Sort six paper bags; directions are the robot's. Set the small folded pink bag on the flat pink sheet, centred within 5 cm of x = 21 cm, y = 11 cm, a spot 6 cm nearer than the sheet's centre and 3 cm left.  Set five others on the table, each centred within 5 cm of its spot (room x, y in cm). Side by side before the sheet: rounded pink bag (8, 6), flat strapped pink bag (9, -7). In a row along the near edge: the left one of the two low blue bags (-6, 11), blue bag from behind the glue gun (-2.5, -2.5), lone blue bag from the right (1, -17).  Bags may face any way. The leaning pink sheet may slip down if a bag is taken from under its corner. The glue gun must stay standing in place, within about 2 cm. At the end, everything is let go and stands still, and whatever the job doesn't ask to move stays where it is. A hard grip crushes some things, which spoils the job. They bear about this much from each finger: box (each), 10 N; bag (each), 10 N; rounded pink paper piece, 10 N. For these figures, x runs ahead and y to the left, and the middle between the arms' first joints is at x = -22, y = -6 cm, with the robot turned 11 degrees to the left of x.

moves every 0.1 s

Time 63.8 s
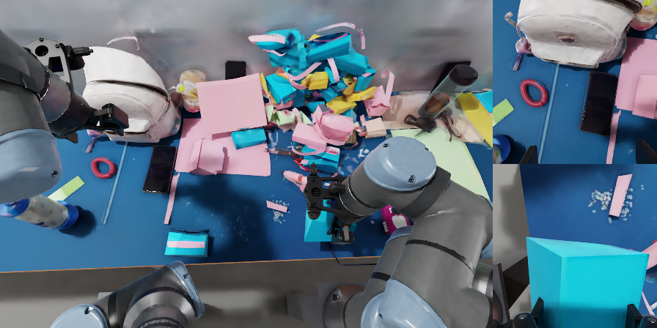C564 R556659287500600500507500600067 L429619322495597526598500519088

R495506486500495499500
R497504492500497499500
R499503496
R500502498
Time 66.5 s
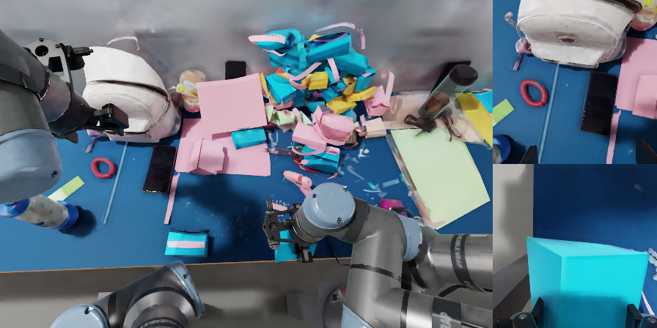C564 R540685281500600500492500600067 L429619322495597526598500519088

hold
hold
R500499500500500500520
R500499500500500500520
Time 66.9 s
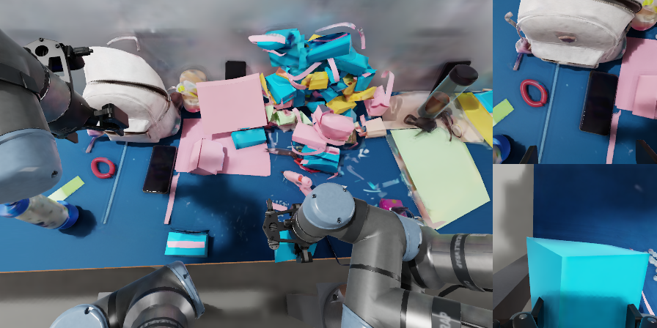C564 R539685281500600500492500600068 L429619322495597526598500519088

R500499500500500500520
R500499500500500500520
R500493501500500500505
R500487501
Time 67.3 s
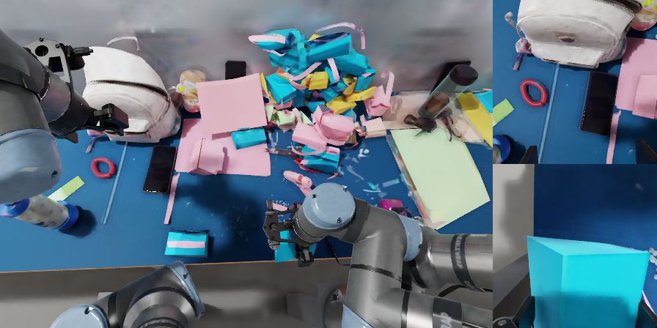C564 R540684281500600500492500600087 L429619322495597526598500519088

R499481501
R500478501
R500476500
R500475500
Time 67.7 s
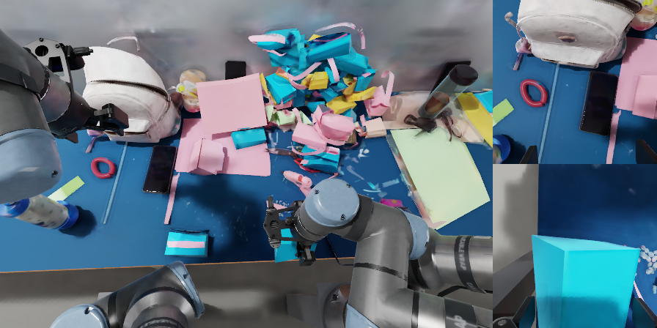C564 R540679281500600500492500600087 L429619322495597526598500519088

R500475500
R500476500
R499481500
R499487500
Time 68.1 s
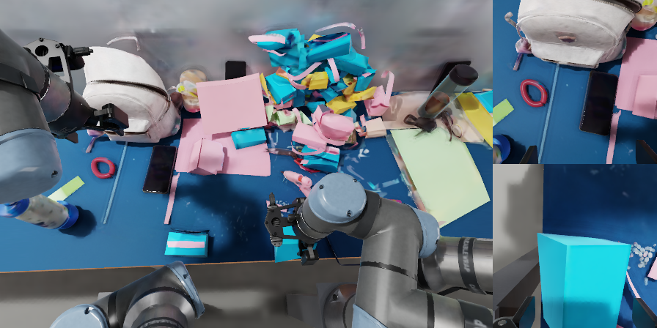C564 R540674281500600500492500600087 L429619322495597526598500519088

R499493501
R499496501
hold
hold
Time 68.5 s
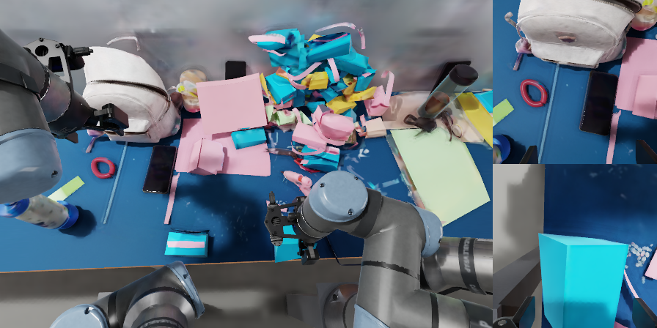C564 R539672281500600500492500600087 L429619322495597526598500519088

hold
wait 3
R501498502
R501489509499501502500
R503476519499502503500
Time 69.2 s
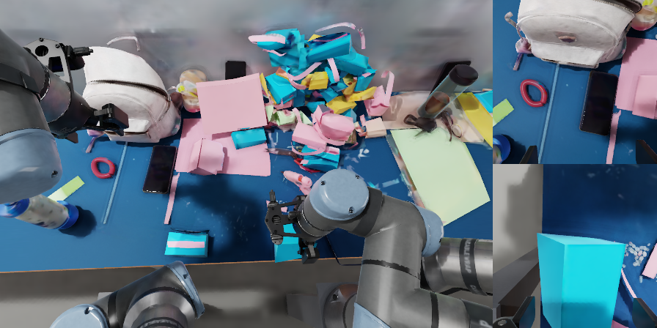C564 R540671282500600500493500600087 L429619322495597526598500519088

R506461532499503505500
R511448545499503507500
R519436557500504508500
R529429566501504509500
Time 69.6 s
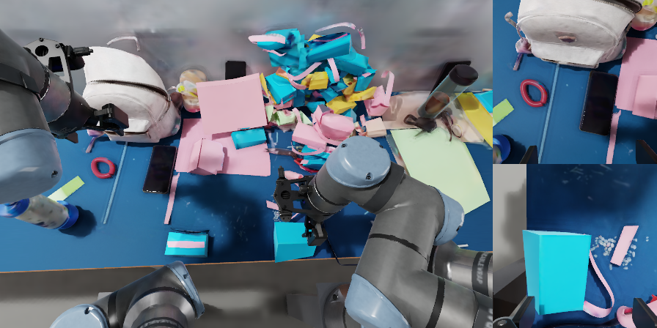C564 R542660292495600499495501600087 L429619322495597526598500519088

R539425570502505509500
R547426570504505509500
R551431564505504508500
R550441554505504507500
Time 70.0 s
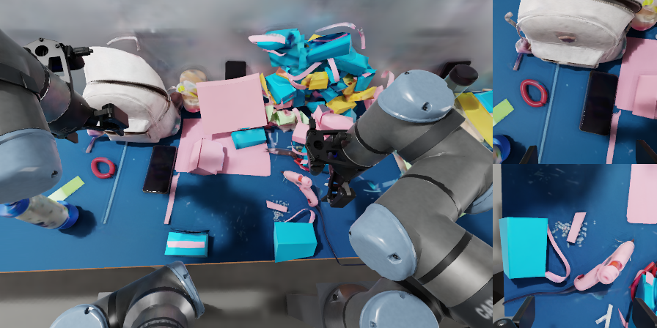C564 R551643308487599502499498600087 L429619322495597526598500519088

R541455540504503505500
R529470526503502503500
R517482514
R509491507
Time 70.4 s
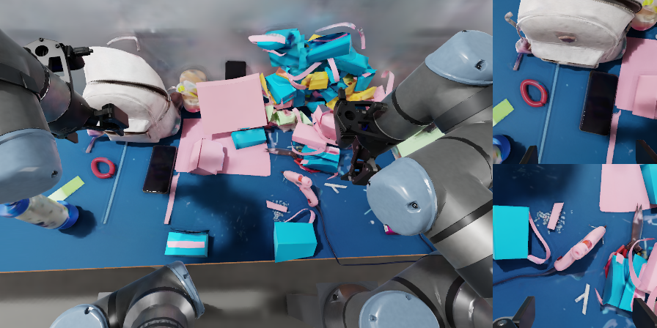C564 R559634316484599505501495600087 L429619322495597526598500519088

R504496503
R502498501
hold
hold
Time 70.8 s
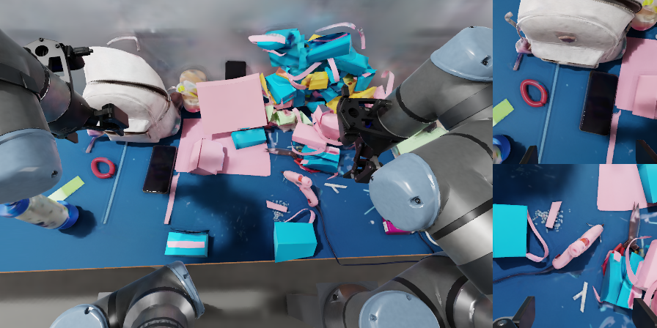C564 R560633317484599505501495600087 L429619322495597526598500519088

hold
R500501505
R503505522499501503500
R509512546500503506500
R520522573500505509500
R536535595502506512500
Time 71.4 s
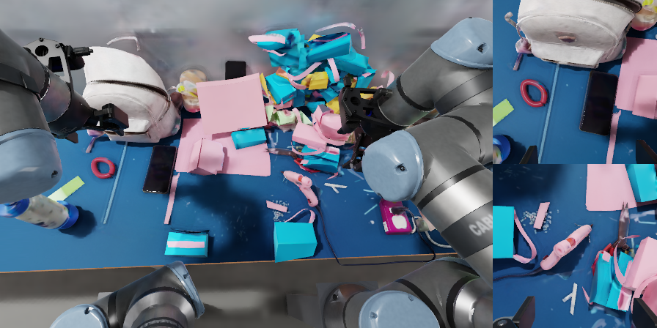C564 R562636326480598505504496600087 L429619322495597526598500519088

R553547607503507514500
R548540585503505511500
R558546581505506511500
R561546569505505509500
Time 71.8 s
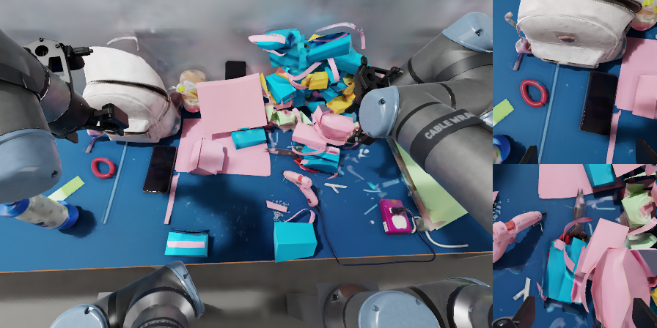C564 R573646348470595508509494599087 L429619322495597526598500519088

R554541555505504507500
R541530538504503505500
R526520523502502503500
R514511512
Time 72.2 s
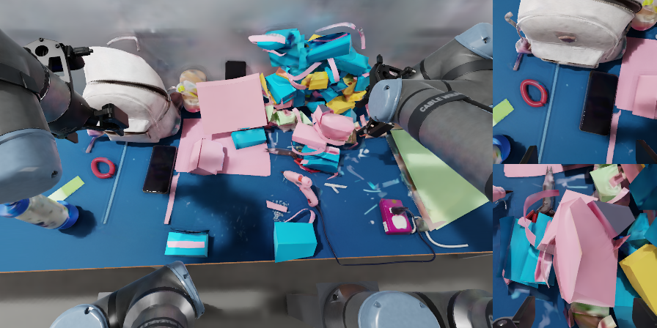C564 R584654359466593512512491599087 L429619322495597526598500519088

R507505506
R503503503
R501501501
hold
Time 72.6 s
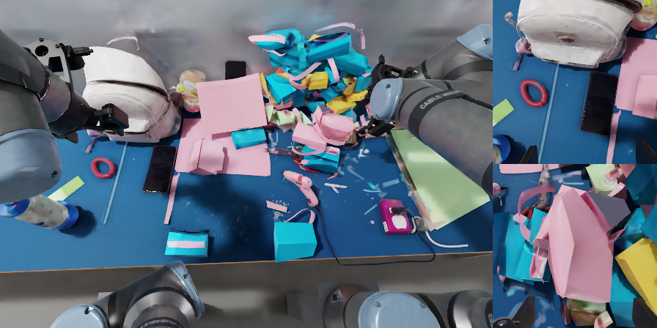C564 R585655360466593513513491599087 L429619322495597526598500519088

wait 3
R495512502
R487535505
R483546505499500499500
R485542504
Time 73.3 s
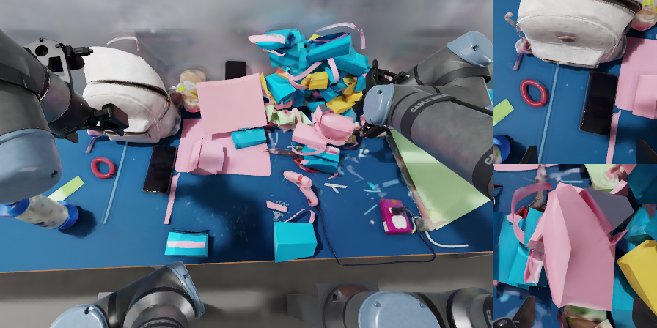C564 R583660361466593513513491599087 L429619322495597526598500519088

R489530502
R494518501
R497510500
R498505499
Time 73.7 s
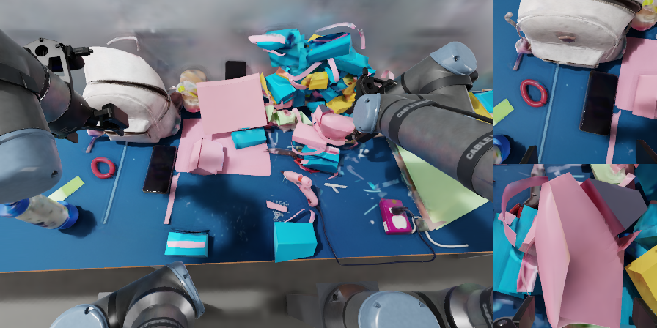C564 R581665362466593512513492599087 L429619322495597526598500519088

R499503499
hold
hold
hold
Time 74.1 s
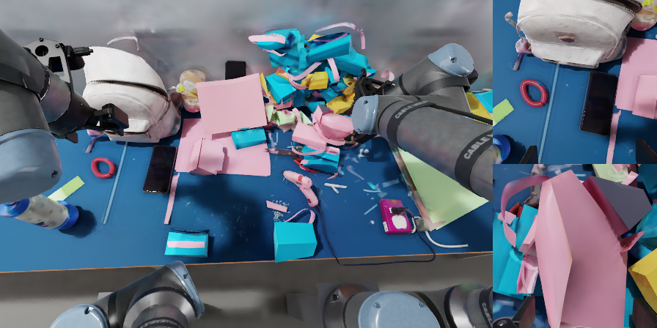C564 R581667361466593512513492599087 L429619322495597526598500519088

hold
hold
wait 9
R500500500500500500479
R500500500500500500479
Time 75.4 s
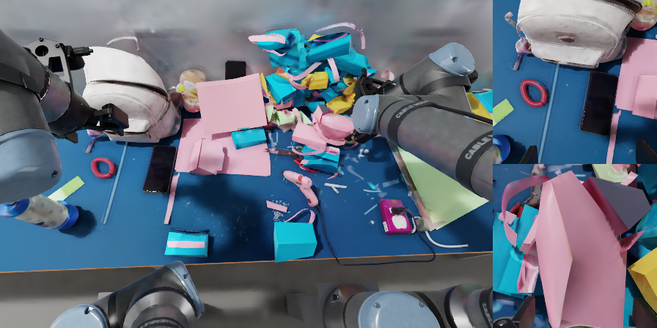C564 R581666362466593512513492599087 L429619322495597526598500519088

R500500500500500500479
hold
R500500500500500500494
hold
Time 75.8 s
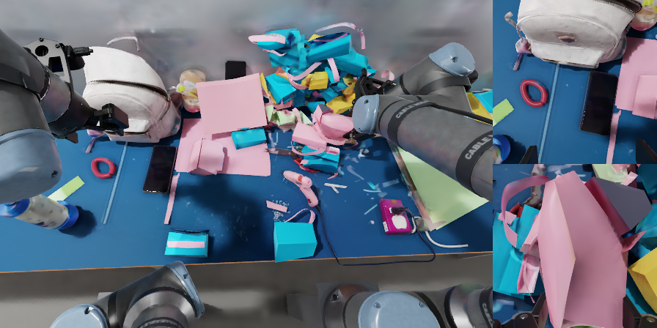C564 R581666362466593512513492599066 L429619322495597526598500519088

R500494498
R500488497
R499483495
R499479494
R499479494
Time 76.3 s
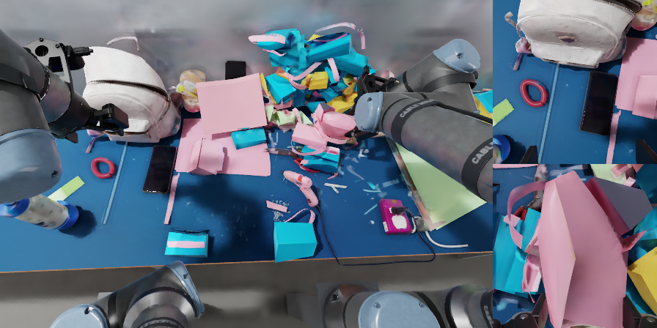C564 R581663361466593512513492599066 L429619322495597526598500519088

R499479494
R498478494
R498477493
R498477493
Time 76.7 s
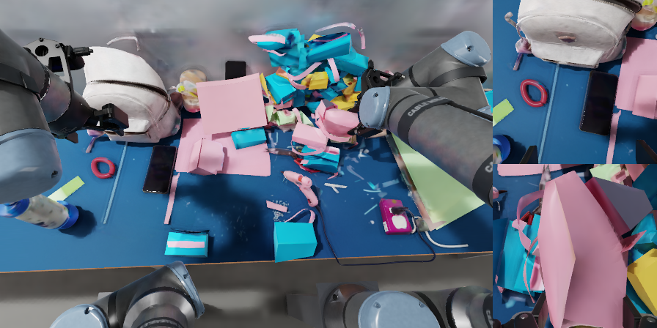C564 R581657359466593512513492599066 L429619322495597526598500519088

R498478494
R498484495
R499489497
R499494498
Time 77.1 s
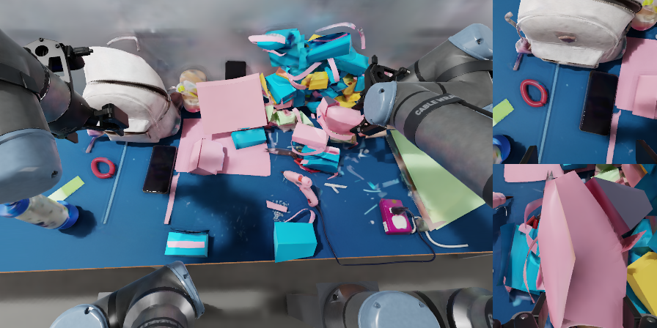C564 R580653358466593512513492599066 L429619322495597526598500519088

R499497499
hold
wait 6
R498500499
R490499496500498498500
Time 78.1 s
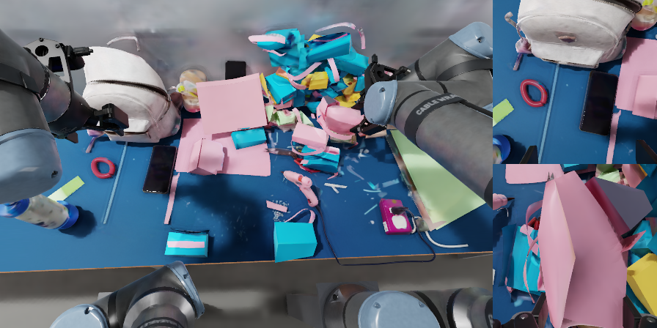C564 R580652358466593512513492599066 L429619322495597526598500519088

R478498491500497495500
R463496484500495492500
R450495476501493490500
R438493469502491487500
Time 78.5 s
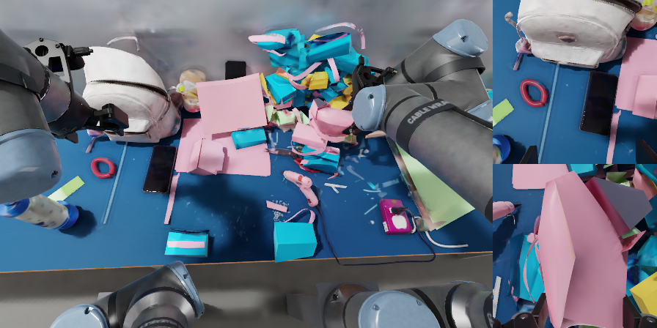C564 R572651355471595511508491599066 L429619322495597526598500519088

R431492462504489485500
R426491456506488484500
R425490450509487483500
R426489447512487484500
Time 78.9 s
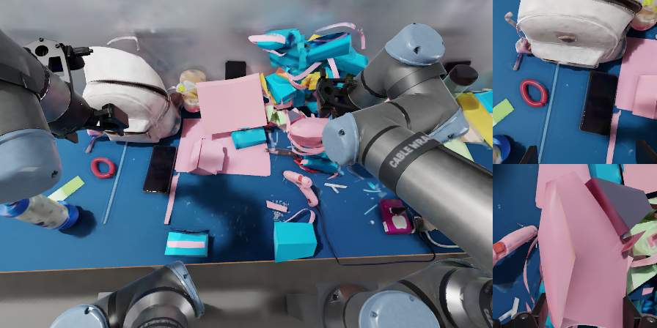C564 R555649345483598513497486599067 L429619322495597526598500519088

R429489445515487485500
R433488445518487487500
R438489446519487490500
R443489449521487493500
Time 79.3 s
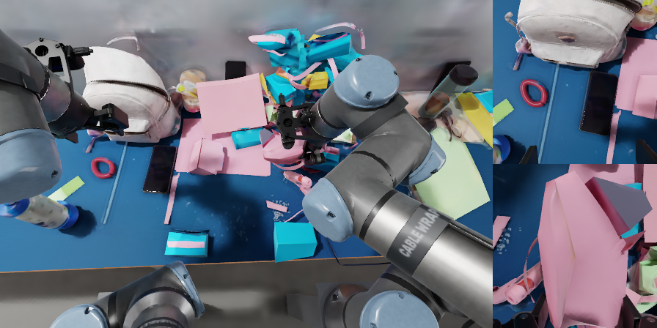C564 R538646332492596526484473595067 L429619322495597526598500519088

R448489452521487496500
R453490457521488499500
R458491462519488501500
R463492467517490503500
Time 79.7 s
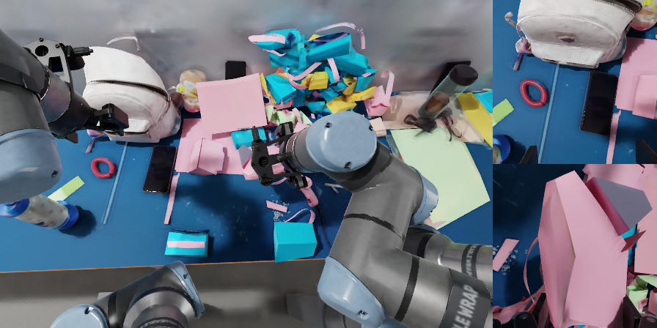C564 R526643321490591541474458587067 L429619322495597526598500519088

R469494472515491504500
R475495478512493504500
R482497484509495503500
R489499490505496502500
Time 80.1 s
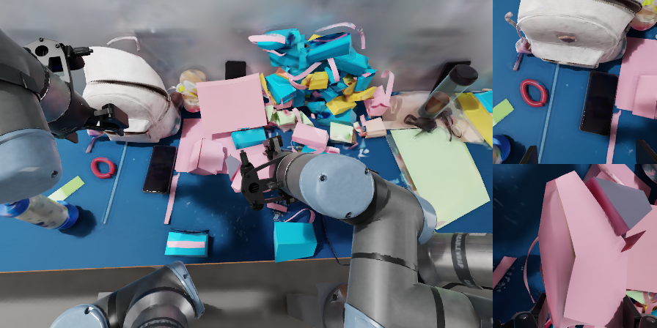C564 R519641315485585550470448580067 L429619322495597526598500519088

R494500494503498501500
R498501497
R500501498
R501502499
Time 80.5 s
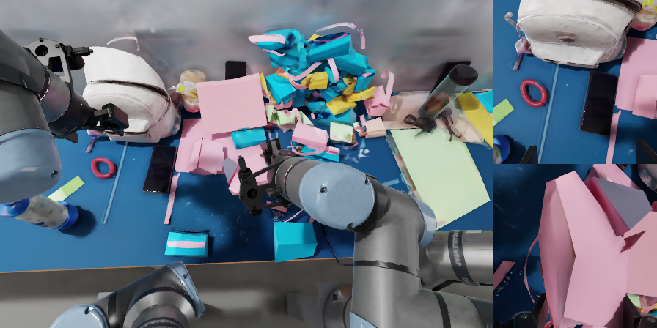C564 R518641314483584551470446579067 L429619322495597526598500519088

R501502499
R501502500
hold
hold
